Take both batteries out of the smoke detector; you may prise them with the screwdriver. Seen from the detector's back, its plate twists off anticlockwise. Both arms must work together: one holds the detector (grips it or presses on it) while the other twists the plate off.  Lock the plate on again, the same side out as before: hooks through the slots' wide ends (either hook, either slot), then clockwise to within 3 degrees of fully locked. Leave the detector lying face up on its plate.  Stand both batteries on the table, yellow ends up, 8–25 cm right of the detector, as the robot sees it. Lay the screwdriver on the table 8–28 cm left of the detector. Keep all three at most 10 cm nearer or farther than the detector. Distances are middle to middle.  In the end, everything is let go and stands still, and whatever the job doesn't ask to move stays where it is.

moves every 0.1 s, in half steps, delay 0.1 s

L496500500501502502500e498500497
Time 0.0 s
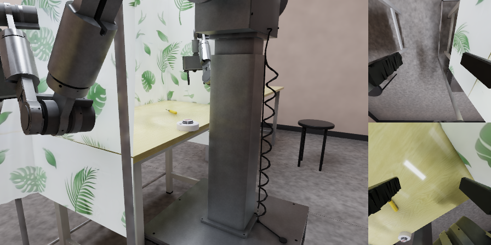C514 R520533646503600498597497523096e537520603 L377546417502600499554499584096e417530387

L484498505502506506500e491496486
L470496512501512513500e481492474
L457494518500518519500e474488462
L450492522501524523500e467482452
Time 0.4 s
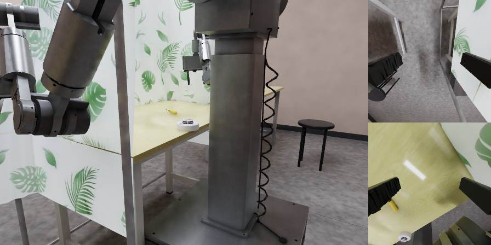C514 R520533646503600498597497523096e537520603 L372545420495600501559502581096e415528383

L449494528502528525500e464478440
L452498533501534523500e460472433
L459506533499540522500e459464427
L473518531498542520500e460458419
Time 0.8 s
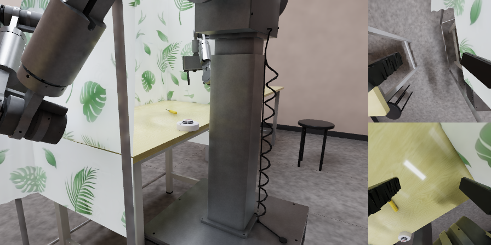C514 R520533646503600498597497523096e537520603 L361544427477597507575513565096e406522370

L490532525493544516500e461450416
L508546516493544511500e464444416
L524562504493544504500e469440413
L540578484491542496500e471434417
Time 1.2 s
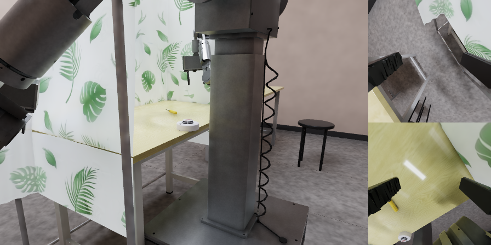C514 R520533646503600498597497523096e537520603 L361552434470594514591523535096e398511351

L552588463490538492500e477428418
L560596438489534486500e480426420
L568594420491528482500e486424426
L572588405490522480500e491424433
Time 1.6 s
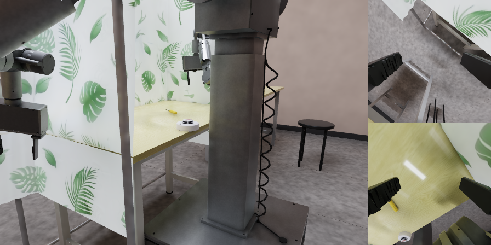C514 R520533646503600498597497523096e537520603 L373572426483597516599516507096e393496334

L574580392489516479500e494428442
L569566388492508479500e499430446
L564552388492504479500e501436452
L557540395493502481500e503442460
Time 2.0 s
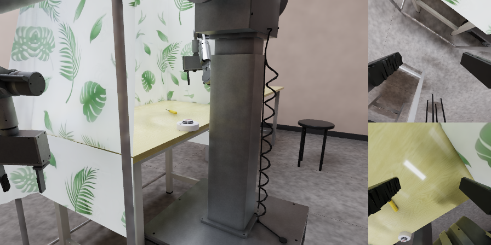C514 R520533646503600498597497523096e537520603 L390588404501599511600499497096e392481321

L548530408495498484500e503450467
L537520424495498489500e503458475
L527512445497498492500e503470482
L514506470e503484489
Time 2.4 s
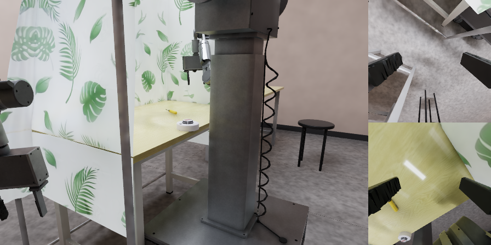C514 R520533646503600498597497523096e537520603 L400594386512599508599488498096e393471315

L506502487e501494497
hold
hold
hold
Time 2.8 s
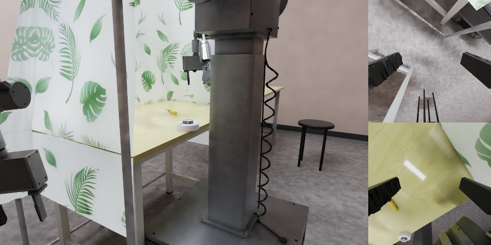C514 R520533646503600498597497523096e537520603 L401594383513599508599487498096e393469314

hold
L500500500e498500501
L498504497500498500500e500498500
L496506493500494500500e499494498
L496508490503492501500e499490498
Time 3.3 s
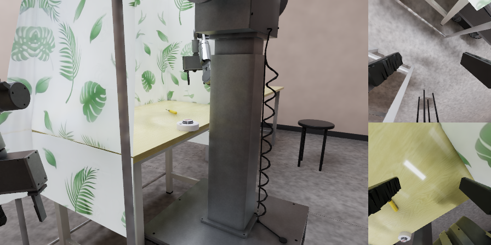C514 R520533646503600498597497523096e537520603 L401595383513599508599487499096e393468314

L494510487504490502500e500486496
L495512482503488501500e501486494
L496514479504486500500e500484493
L499516472506482498500e502482492
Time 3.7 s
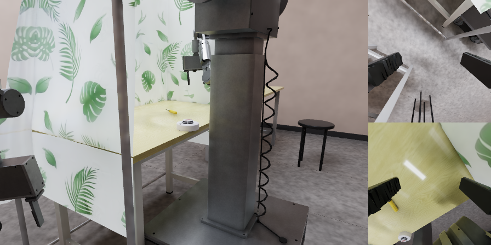C514 R520533646503600498597497523096e537520603 L400597380512599513599487507096e393465312

L505516466505480497500e504480488
L508514464506480494500e506480487
L515512460507478493500e508480483
L524510456509474492500e512480481
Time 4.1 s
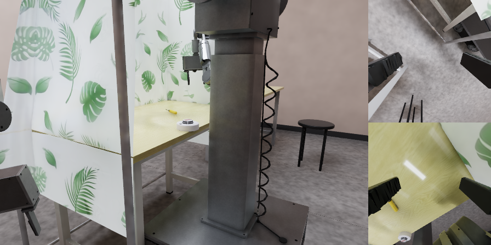C514 R520533646503600498597497523096e537520603 L401601374512597520596483521096e394461310

L535510454509472487500e517484478
L543506452509470485500e522490472
L545498467513466483500e527490469
L560496467512464478500e527492471
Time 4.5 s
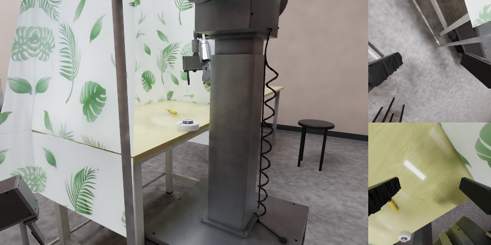C514 R520533646503600498597497523096e537520603 L410602364517593531587471540096e398457305

L572490471514464477500e530494469
L584484473513464473500e539500464
L587476488517460470500e541504467
L598470495519460467500e542508469
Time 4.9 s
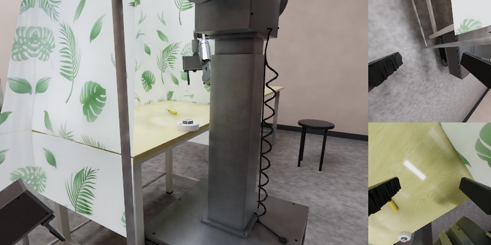C514 R520533646503600498597497523096e537520603 L427599359523585548565450557096e405457298

L604462503519460462500e543514471
L603452518522460460500e544518472
L605446524523460457500e547522473
L600438534523460457500e549526476
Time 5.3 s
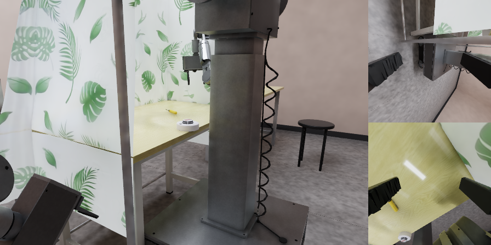C514 R520533646503600498597497523096e537520603 L450589361528567569527425561096e414460292

L593430543524462456500e548528479
L586424547526464455500e548532482
L578420548526466455500e545534486
L566418548527470457500e543534489
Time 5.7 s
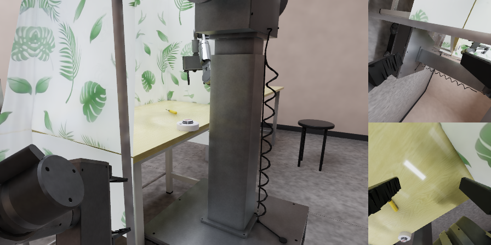C514 R520533646503600498597497523096e537520603 L471572371524541588482413546096e425466288

L558418546527472457500e542536492
L547420544527474460500e539534494
L539424539524478463500e536532496
L530430533523480465500e532530499
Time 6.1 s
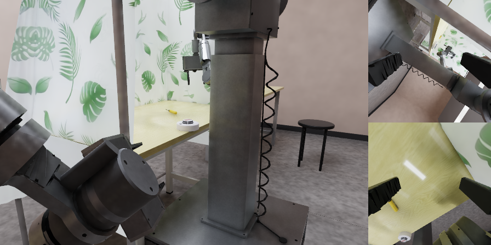C514 R520533646503600498597497523096e537520603 L482553380514516598448417520096e433473286

L522438527521482470500e529528501
L517448523517486475500e523524502
L512460519513490480500e517518501
L507470512510494486500e513512501
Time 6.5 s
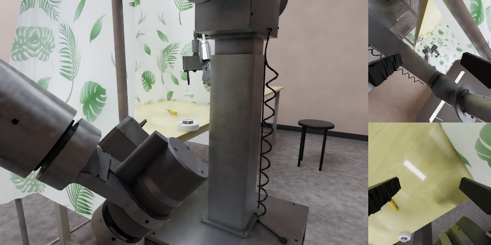C514 R520533646503600498597497523096e537520603 L487540386503499600430429501096e439478286

L504482507506496491500e507508500
L500494504e503504501
hold
hold
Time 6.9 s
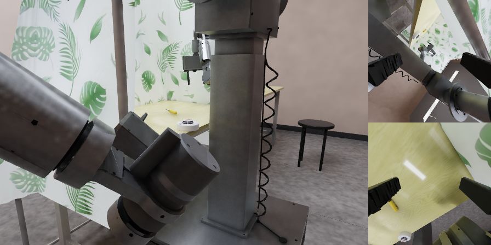C514 R520533646503600498597497523096e537520603 L487537387500495600426433497096e441480286

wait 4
L503502505e506502498
L511506517501498497500e527506497
L518510536503498493500e553514495
L524516556504496491500e578522496
L525520577503492489500e599530504
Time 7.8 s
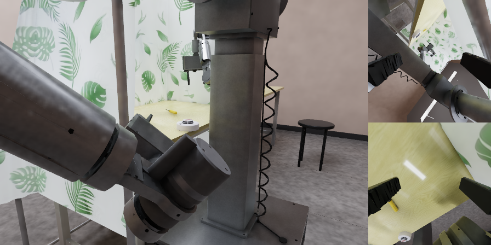C514 R520533646503600498597497523096e537520603 L491539393499494600423436495096e450483286

L522522595501492487500e616536512
L518524611502490485500e630544527
L511526626503488482500e636552544
L498524639503486482500e639556564
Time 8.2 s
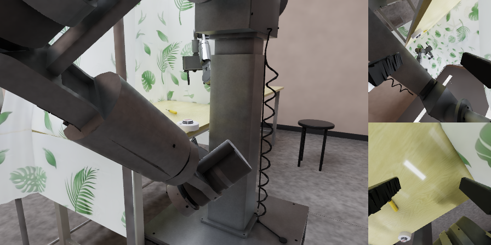C514 R520533646503600498597497523096e537520603 L496545415493494600417446490096e475491290

L486520646502484480500e638556581
L475514648502484480500e628552594
L466508644501484478500e615548605
L456502636502484477500e604540612
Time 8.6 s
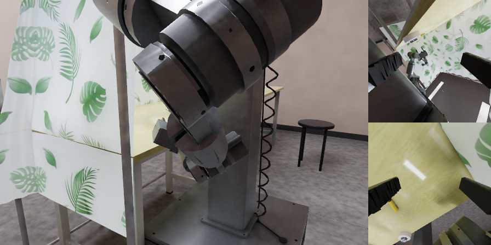C514 R520533646503600498597497523096e537520603 L494550447482496598410460482096e504502308

L450496624503484479500e588532613
L453494605502486480500e568524601
L459492585501488483500e552516586
L468492562501490487500e536510565
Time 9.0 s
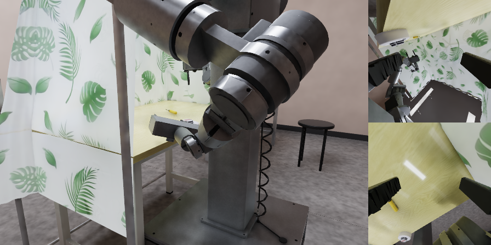C514 R520533646503600498597497523096e537520603 L484550472471499596407475472096e521509330

L481494533500494493500e519504538
L493498511e507500512
hold
hold
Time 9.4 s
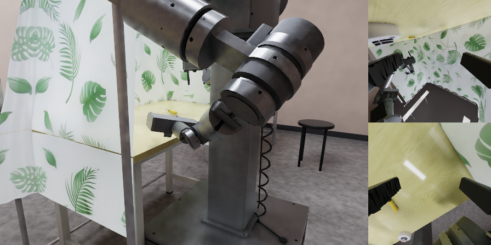C514 R520533646503600498597497523096e537520603 L481549479468500595407479468096e526510338

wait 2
R495500496500494500500e501500497
R477500486503480501500e498502489
R455502469506460501500e498504478
R436502448506440501500e497506469
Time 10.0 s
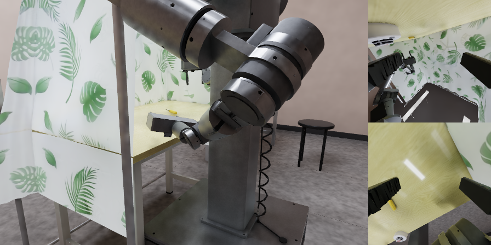C514 R516533644503600500594497535096e537520601 L481549479468500595407479468096e526510338

R421504427506424501500e496506460
R410506403507412500500e496508453
R406508377507400500500e499508446
R410510353507390500500e499508442
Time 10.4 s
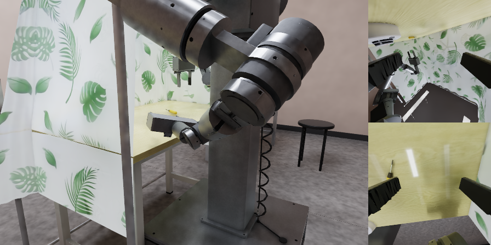C514 R497534625500600506555495584096e536522592 L481549479468500595407479468096e526510338

R421514330506386498500e502506440
R437518310503380498500e504506439
R458520297503378498500e505504437
R482522291505380497500e507504439
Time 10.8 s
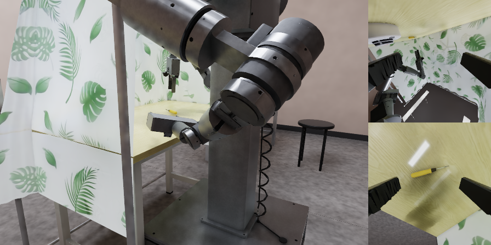C514 R481537586493600507466491594096e537523579 L481549479468500595407479468096e526510338

R508524292504382495500e509502443
R531526301502388492500e508500445
R550528320502396492500e509500450
R561526341500406493500e512500455
